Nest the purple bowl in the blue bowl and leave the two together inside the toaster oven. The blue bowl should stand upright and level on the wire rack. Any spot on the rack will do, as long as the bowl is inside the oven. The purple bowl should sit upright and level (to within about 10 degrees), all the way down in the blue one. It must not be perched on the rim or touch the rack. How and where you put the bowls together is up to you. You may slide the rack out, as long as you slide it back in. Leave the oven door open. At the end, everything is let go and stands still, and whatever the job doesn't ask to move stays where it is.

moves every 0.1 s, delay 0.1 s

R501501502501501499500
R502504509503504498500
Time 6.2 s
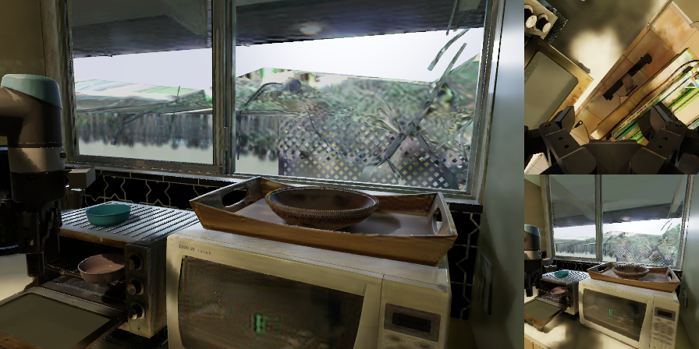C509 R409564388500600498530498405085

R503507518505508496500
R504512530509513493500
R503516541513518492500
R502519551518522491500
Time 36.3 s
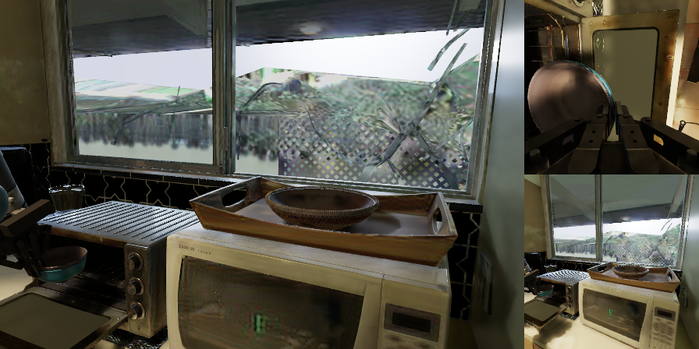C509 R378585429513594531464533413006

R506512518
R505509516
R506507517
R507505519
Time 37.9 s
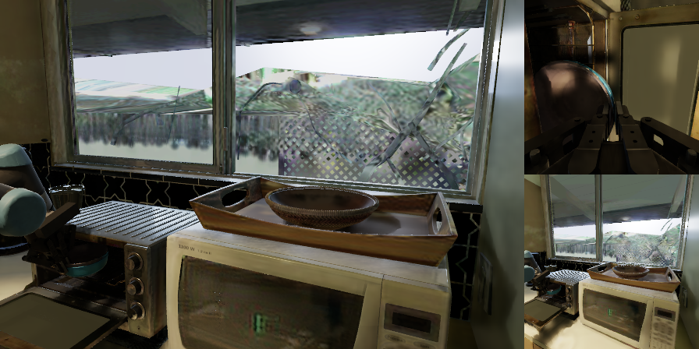C509 R385590444515593534465537414006

R503500510502500500494
R503500510
R503500509
R503499508
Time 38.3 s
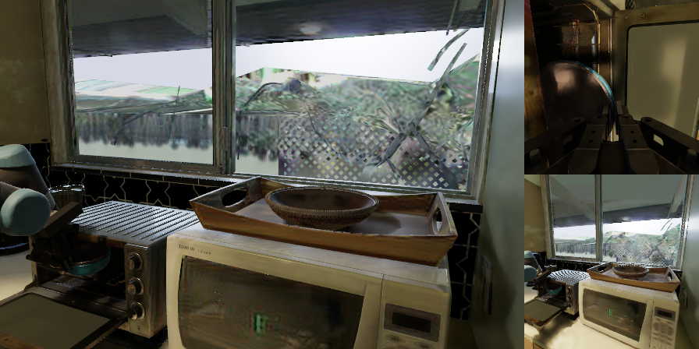C509 R385590447515592535465538414006

R502499507
R502500506
R502501505
R501501505
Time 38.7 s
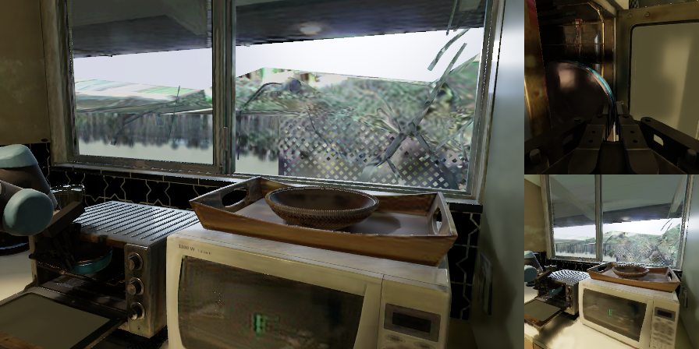C509 R386590448515592536465538415006

R501502504
R501503503
R501503503
R500504502
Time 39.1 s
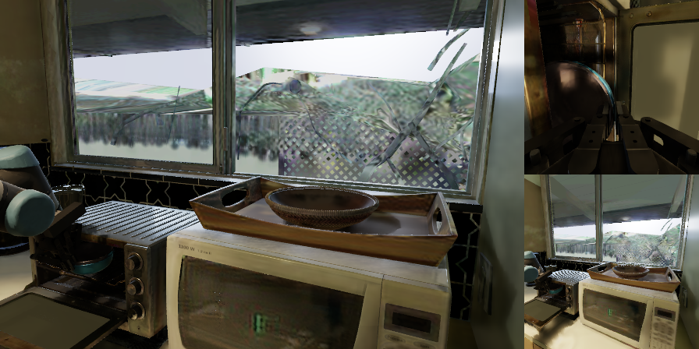C509 R386590448515592536465539415006

R500504502
R500505502
R500505501
R500505501
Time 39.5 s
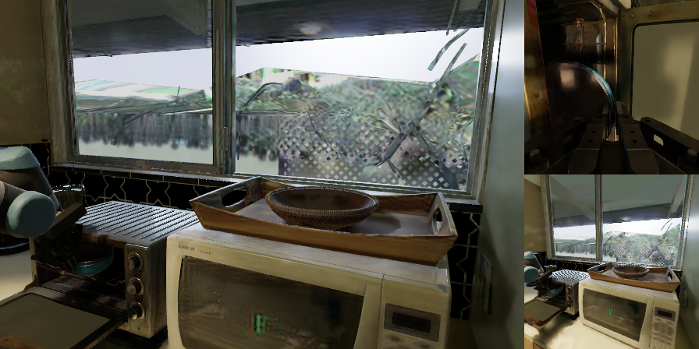C509 R386591449515592536465539415006

R500505501
R500505501500500499514
R500504500500500499512
R499503500500500499512
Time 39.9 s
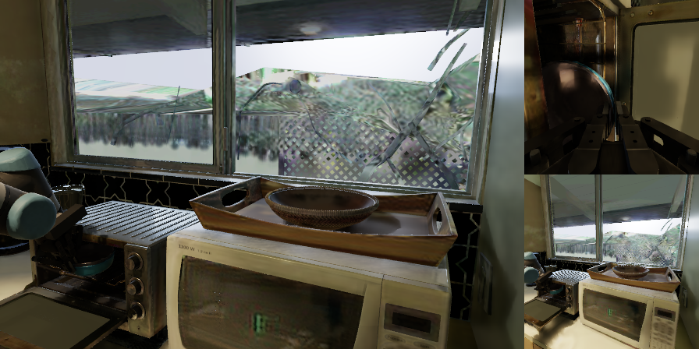C509 R386592449515592536465539415006

R499502500500500500512
R499502500
R499502500
hold
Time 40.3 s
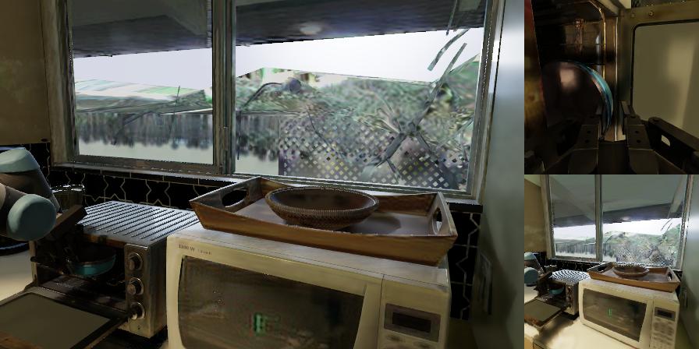C509 R386592449515592536465539415018

hold
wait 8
R499494498501500499500
R498488496502500499500
R498483494504500498500
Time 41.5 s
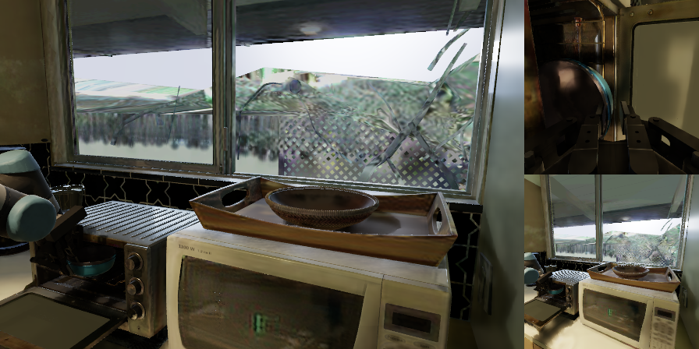C509 R386592449515592536465539415018

R497479493505500498500
R497477492505500498500
R498481494504500498500
R498485494504500498500
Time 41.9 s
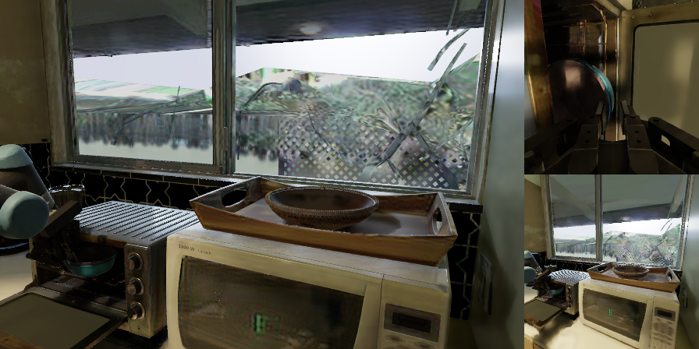C509 R385588448516591539466542416018

R498489494504500498500
R498492493506500497500
R497495493508500497500
R497498491512500495492
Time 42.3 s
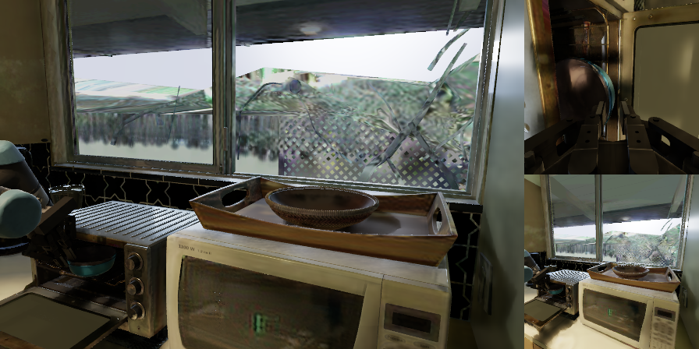C509 R385585446518589542466546418018

R496501490515500494492
R496503490516500493489
R497504490516500493490
R497506492515500494495
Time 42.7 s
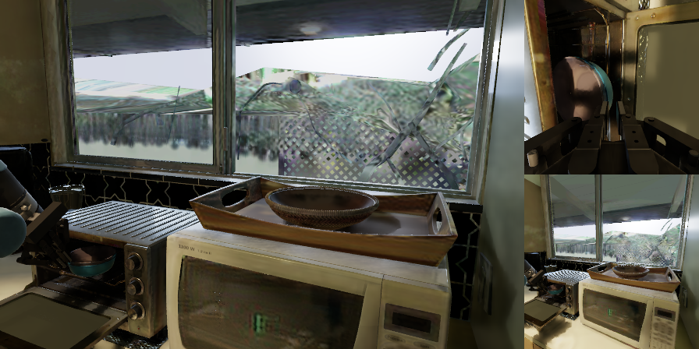C509 R384586444521583551469556423010

R498507493514500494495
R499511497516500493500
R501515499517500493500
R502517502518500493495
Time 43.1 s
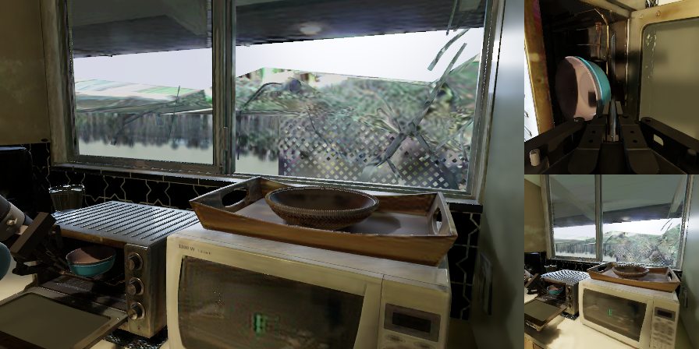C509 R383588443526575561472567431006

R502518503518500493495
R503515505515500494495
R504512506512500495495
R506509511508500496500
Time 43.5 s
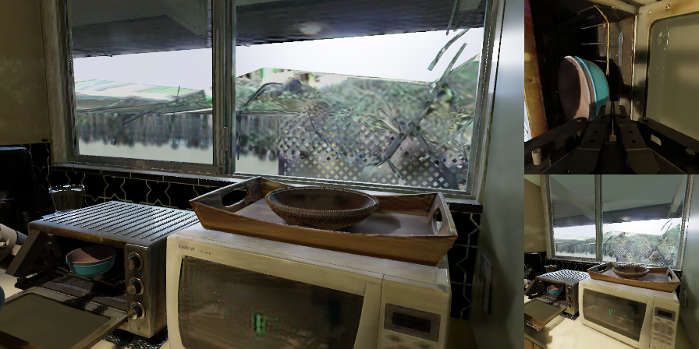C509 R383592444529563572476577441001

R508506514505500497500
R509504517503500498500
R508502515
R508501516
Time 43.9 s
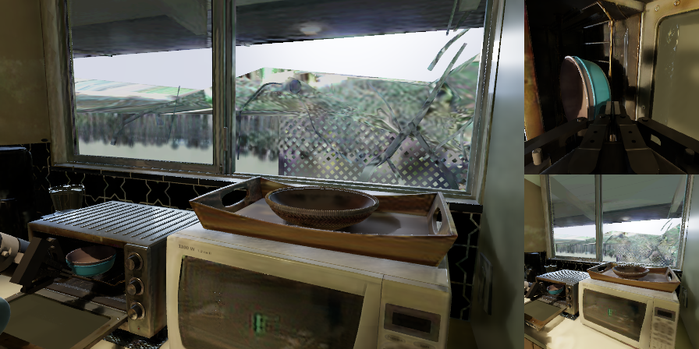C509 R385594447531559575478581445001

R508500515502500499499
R508499515
R507499515
R507498514
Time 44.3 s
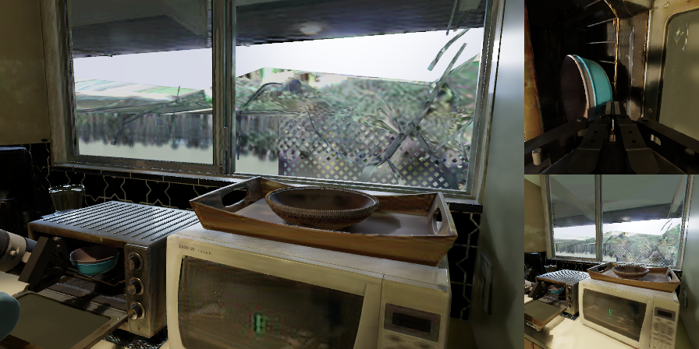C509 R386594450531558575479581446001

R507498513
R507498512
R506499511
R506499510
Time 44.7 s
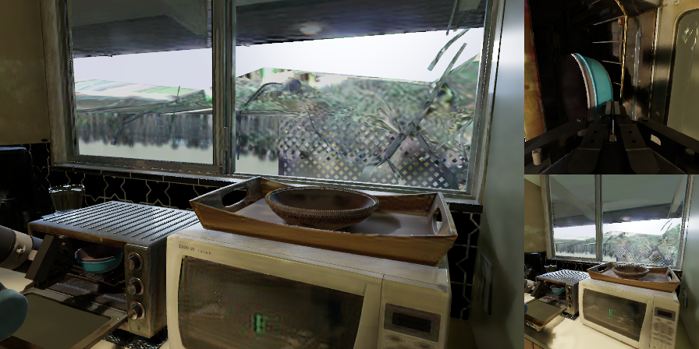C509 R387594453531557576479582447001

R505500509
R505500509501501500499
R505500508
R504499507
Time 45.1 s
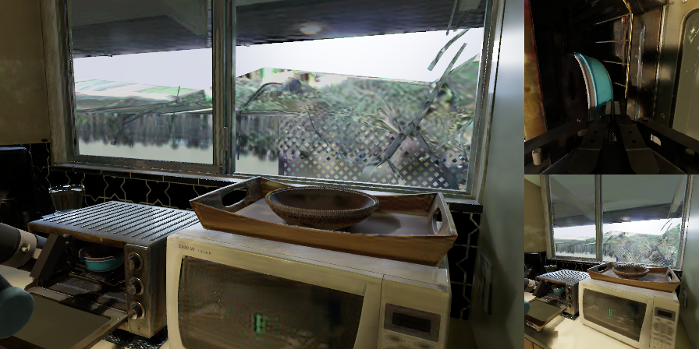C509 R388594455531557576479582447001

R504499507
R503499506
R503499506
R503499505
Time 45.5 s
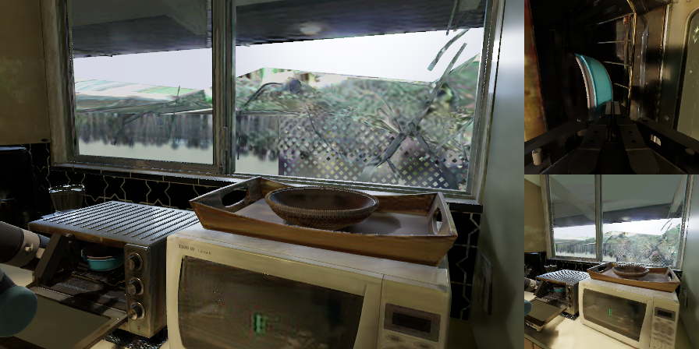C509 R389594456531557576479582447001

R502499505
R502499505
R502499505
R502499505
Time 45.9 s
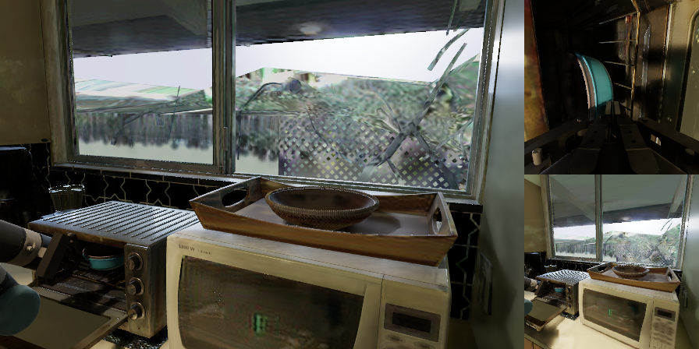C509 R389594457531557576479582447001

R502499505
R503500505501500499499
R503500505
R502500504
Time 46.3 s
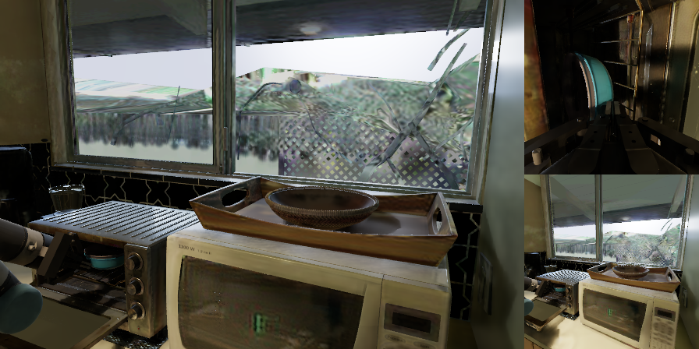C509 R390594458531557576479582448001

R502499503
R502499502
R501499502
R501499501
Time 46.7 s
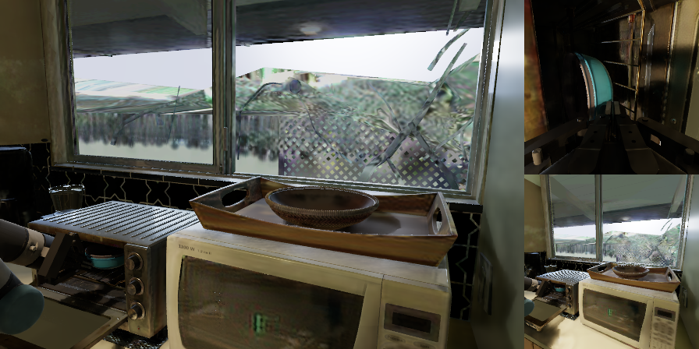C509 R390594459532556577479583448001

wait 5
R498497495
R496494490
R494491485499500501499
R493489482
R492488480
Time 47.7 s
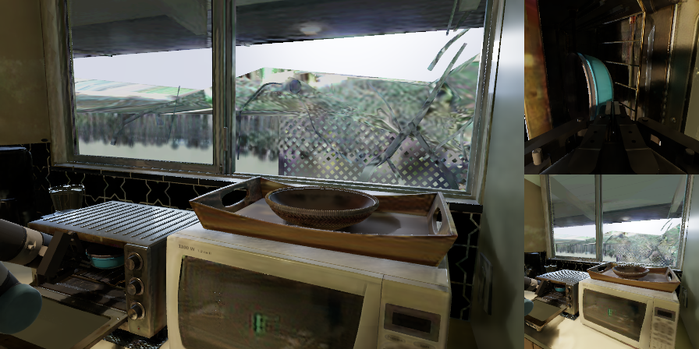C509 R390593458532556577479583448001

R492488480
R493490482
R493491482499500500530
R494492483499500500530
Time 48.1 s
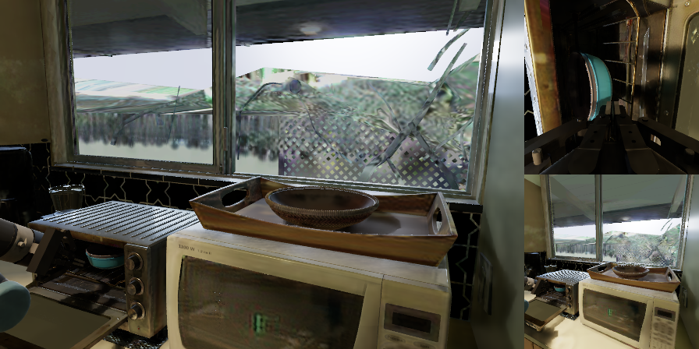C509 R388590453532557576479583448001

R494493483499500500530
R494494484499500500530
R495495485499500501517
R495495486
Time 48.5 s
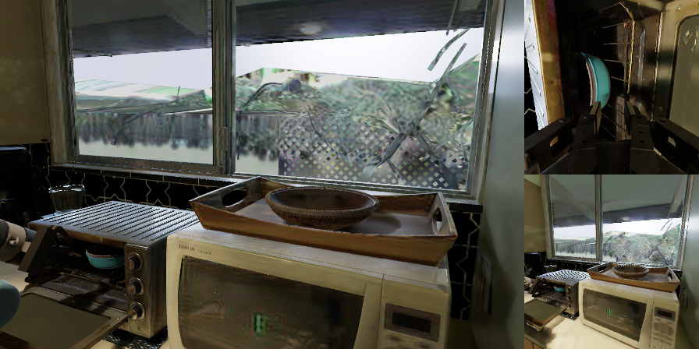C509 R386588450531557576479582447030

R496496488
R496494487500500500516
R496493487500500500516
R496488488500500500540
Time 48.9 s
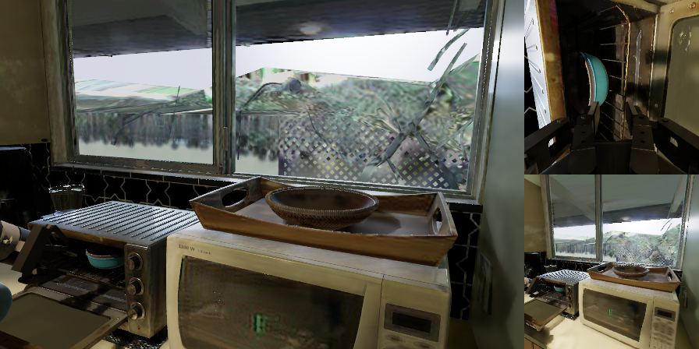C509 R385587447531557576479582447031

R496484489500500500540
R497484491500500500540
R498488493500501500537
R499492495500501500524
